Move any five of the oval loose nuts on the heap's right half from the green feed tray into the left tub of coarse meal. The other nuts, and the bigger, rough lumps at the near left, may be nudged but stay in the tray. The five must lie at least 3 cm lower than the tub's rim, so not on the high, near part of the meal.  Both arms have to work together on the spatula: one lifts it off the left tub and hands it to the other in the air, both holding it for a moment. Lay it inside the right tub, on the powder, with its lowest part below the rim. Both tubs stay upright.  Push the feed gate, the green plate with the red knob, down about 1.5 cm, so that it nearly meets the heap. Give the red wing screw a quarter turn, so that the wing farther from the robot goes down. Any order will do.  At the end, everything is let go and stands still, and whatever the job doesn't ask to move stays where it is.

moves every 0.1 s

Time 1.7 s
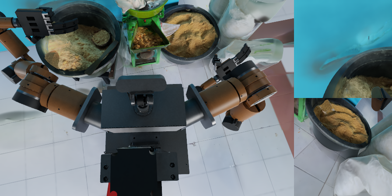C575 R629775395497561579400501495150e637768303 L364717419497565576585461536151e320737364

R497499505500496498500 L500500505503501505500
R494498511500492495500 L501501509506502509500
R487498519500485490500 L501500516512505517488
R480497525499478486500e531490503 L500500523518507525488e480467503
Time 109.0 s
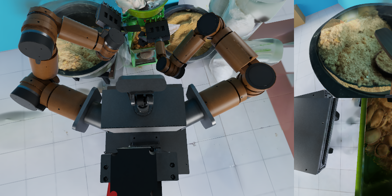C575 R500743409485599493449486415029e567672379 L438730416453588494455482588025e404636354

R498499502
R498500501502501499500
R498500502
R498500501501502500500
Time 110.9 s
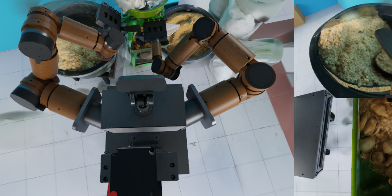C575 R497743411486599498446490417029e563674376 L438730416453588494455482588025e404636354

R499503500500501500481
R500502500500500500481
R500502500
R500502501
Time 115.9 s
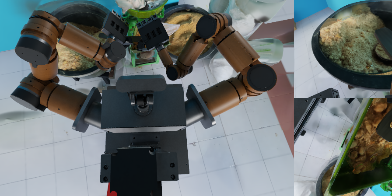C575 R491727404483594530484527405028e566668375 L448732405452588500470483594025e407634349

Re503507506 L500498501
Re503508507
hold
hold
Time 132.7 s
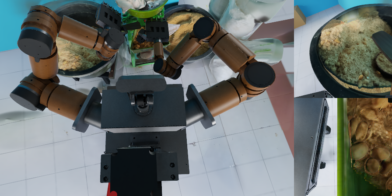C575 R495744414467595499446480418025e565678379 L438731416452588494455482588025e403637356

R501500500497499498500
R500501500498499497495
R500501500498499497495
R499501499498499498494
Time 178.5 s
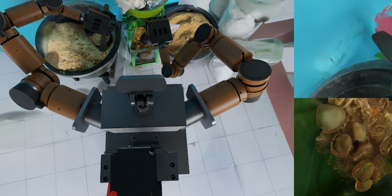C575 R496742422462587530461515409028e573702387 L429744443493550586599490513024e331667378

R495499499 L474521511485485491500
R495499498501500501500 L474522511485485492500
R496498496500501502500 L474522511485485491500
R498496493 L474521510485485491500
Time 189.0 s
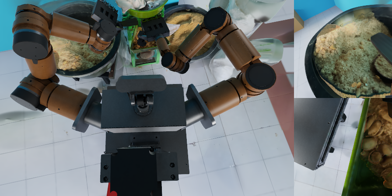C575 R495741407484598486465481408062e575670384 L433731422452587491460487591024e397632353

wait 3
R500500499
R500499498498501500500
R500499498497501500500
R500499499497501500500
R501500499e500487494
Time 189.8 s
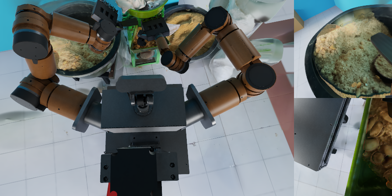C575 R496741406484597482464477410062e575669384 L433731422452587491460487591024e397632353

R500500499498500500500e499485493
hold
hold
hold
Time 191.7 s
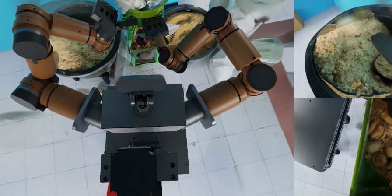C575 R496741406486597479460475412062e574665381 L433731422452587491460487591024e397632353

R500499498497502499500e497487492
R500497498497501500500
R501498499
R501499499
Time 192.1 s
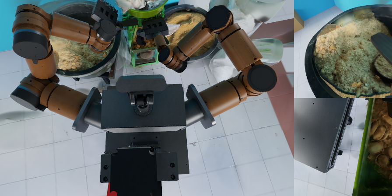C575 R496740405486596475459472413062e574662380 L433731422452587491460487591024e397632353

R501500498498500500500e500491495
R501500498e501488494
R502499499499500499500
R502499499498499499500
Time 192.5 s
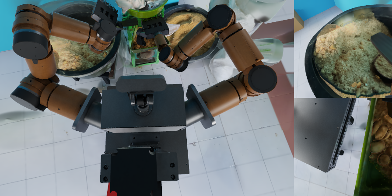C575 R496740404486595473460470414062e575658378 L433731422452587491460487591024e397632353

R502500499
R502500499499499499500
R501499498498499498500e501490494
Re499489492
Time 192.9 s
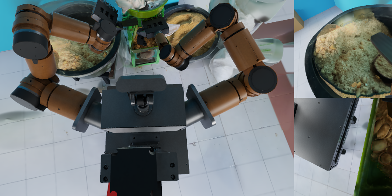C575 R497740403488595470461468414062e576656378 L433731422452587491460487591024e397632353

R501498499499500498500
R501499498497499498500
R500499498497500499500
R501499499497501498500e499493494
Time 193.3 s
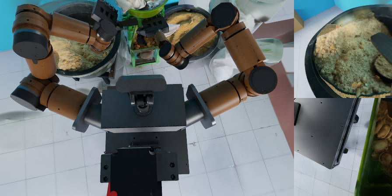C575 R497739403491594467461466414062e577655377 L433731422452587491460487591024e397632353

Re499493494
hold
hold
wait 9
R500500500501500500500
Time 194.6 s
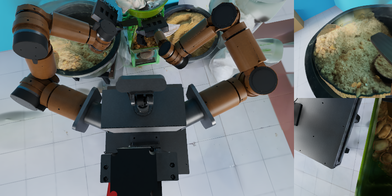C575 R497739403492594466460466415062e576653376 L433731422452587491460487591024e397632353

R501500500
R501500500501501501500
R501500500
R502500500501500501500
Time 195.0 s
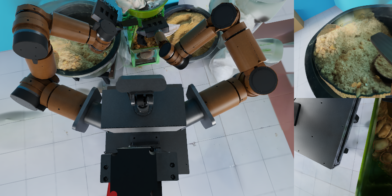C575 R497739403491594468460467414062e576653376 L433731422452587491460487591024e397632353

Re499495495
R501500501501501501500e498495494
R501499501
R501500500
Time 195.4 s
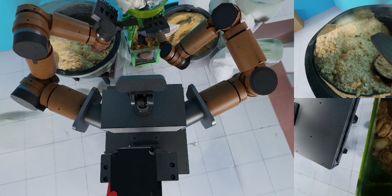C575 R498739403489594469460467414062e576652375 L433731422452587491460487591024e397632353

hold
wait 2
R500500501502502501500
R499501502503503502500
R498501501503502502500
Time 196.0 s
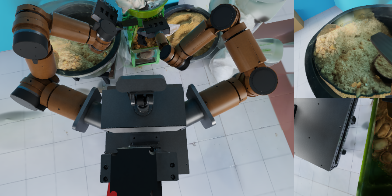C575 R498739403487595471459468414062e575652374 L433731422452587491460487591024e397632353

R499501501503502501500
R499501502503502501500
R499500502502502502500
R499500502502502501500
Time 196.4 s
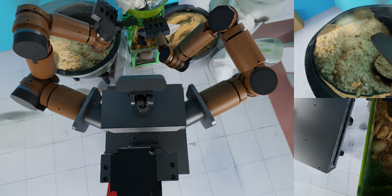C575 R497740404485595474458470414062e573653373 L433731422452587491460487591024e397632353

R499500502502502501500
R498501501
R498501502502501501500
R498500502503501501500
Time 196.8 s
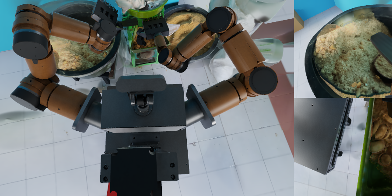C575 R496740405484596477457472414062e572654373 L433731422452587491460487591024e397632353

R499500501502501500500e497506502
R500500500e498506503
R501500499499501499500
R501499499498500499500
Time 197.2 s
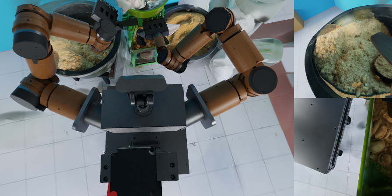C575 R497740405486596477456473415062e571656373 L433731422452587491460487591024e397632353

hold
R501499500
R501499498501501499500
hold
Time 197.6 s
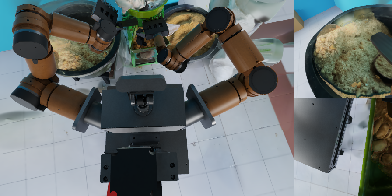C575 R497740404487596475455472415062e571655373 L433731422452587491460487591024e397632353

R500499499
R501499499
hold
R500499499500501500500
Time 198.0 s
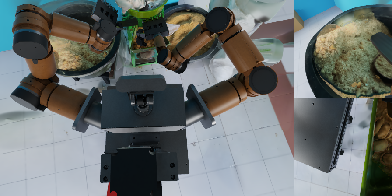C575 R497740403487596475455472415062e571655373 L433731422452587491460487591024e397632353

R501499499
hold
hold
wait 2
R499500501500501500500
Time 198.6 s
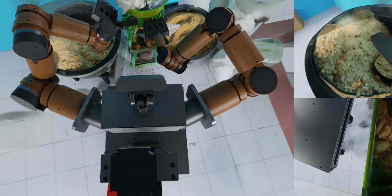C575 R497740403488596475455472415062e571655373 L433731422452587491460487591024e397632353

R499499502
R499499502500500500500
R499499503
R499499503500501501500
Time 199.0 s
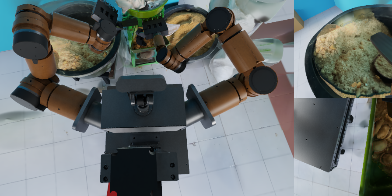C575 R497740404488596474455472415062e571655373 L433731422452587491460487591024e397632353

R499500502501502501500
R498500502502502501500
R498500502502502501500
R499500502502502501500
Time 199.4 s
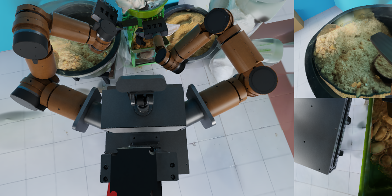C575 R496740405486596477453473416062e570656372 L433731422452587491460487591024e397632353

R498500502503502501500
R498501502503501501500
hold
R500500500501501500500
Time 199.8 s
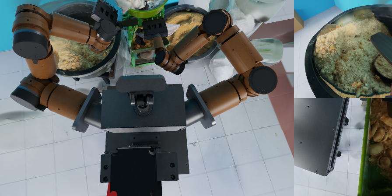C575 R496740405485597480452475416062e568657372 L433731422452587491460487591024e397632353

R501499500
R501499499500501500500e500504503
Re500505504
R500500499498501500500
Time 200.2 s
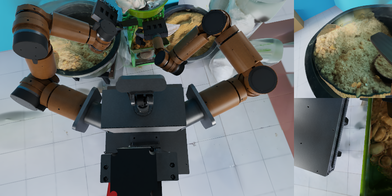C575 R496740405485597480452475416062e568658372 L433731422452587491460487591024e397632353

R501499498
R501498499499500501500
R501499499
R501499499
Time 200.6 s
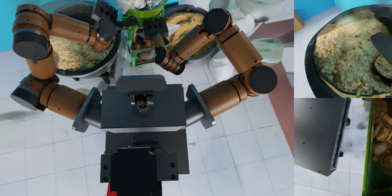C575 R497740404485596477452472417062e569657373 L433731422452587491460487591024e397632353

hold
R500500499
R501500498
hold
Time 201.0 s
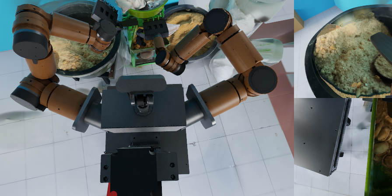C575 R497740403484596477452472417062e569657373 L433731422452587491460487591024e397632353

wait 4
R500500501
R499500502
R499500502
R499500502
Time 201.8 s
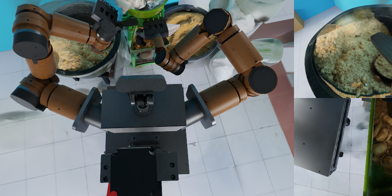C575 R497739404484596477452473417062e569657373 L433731422452587491460487591024e397632353

hold
R500500502
R499501502501501500500
R499501502502501500500
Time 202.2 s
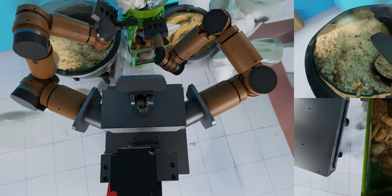C575 R496739405484596479451473417062e569658373 L433731422452587491460487591024e397632353

R499501502
hold
R500500501503501501500
R501500502506502502500
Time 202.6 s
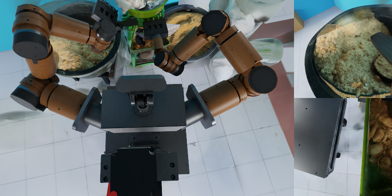C575 R496739406482597483450476417062e567658372 L433731422452587491460487591024e397632353

R501501501505502502500
R501501501505502501500
R501501502504502501500
R500501501504501501492e497511504
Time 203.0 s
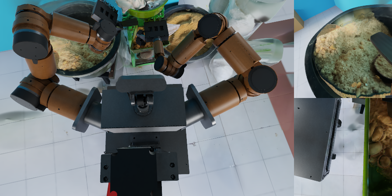C575 R497740406479597490448481417058e564661370 L433731422452587491460487591024e397632353

R501500502504501501492e497513505
R501502501503501501500
R501501502504501501500
R501500502504501501500
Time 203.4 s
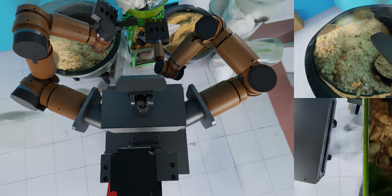C575 R497740407477597496447484417054e563664371 L433731422452587491460487591024e397632353

R500500501503501500500
R500500501502500500493e499510505
R501500502502500500493e501512507
R501501503502501500500
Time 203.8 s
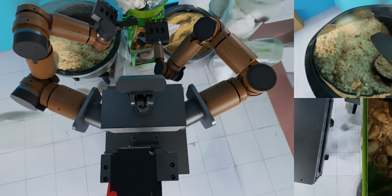C575 R497740408477597501446488416046e562668372 L433731422452587491460487591024e397632353

R500500502503500500500
R500500502503500500500
R501500502
R501500502502500500500e500510505
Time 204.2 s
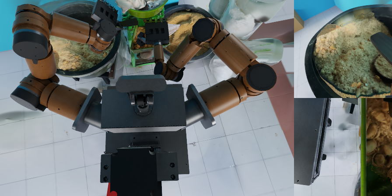C575 R497739409477597504446491416046e561669372 L433731422452587491460487591024e397632353

R500500502503500501500e500511505
R500502501501500501493
R501501502502500499493
R501501503
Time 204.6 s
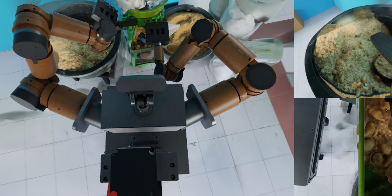C575 R498740410477597508446494416038e561672373 L433731422452587491460487591024e397632353

R500501502502500500500
R500500502
R500501502502501500500
R500501503e499509503
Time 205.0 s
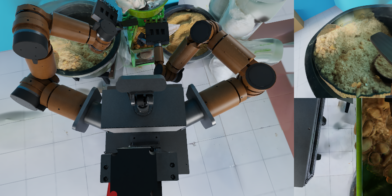C575 R498740411477597511446496416039e560673372 L433731422452587491460487591024e397632353

R500501502502500500500e501508504
R501501502501500500493
R500501502501500499493
R500501502
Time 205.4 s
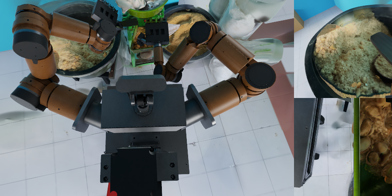C575 R498740412477597513445498416031e560675373 L433731422452587491460487591024e397632353

R500502502
R500501502501500500500
R500501502
R500502502501500500500
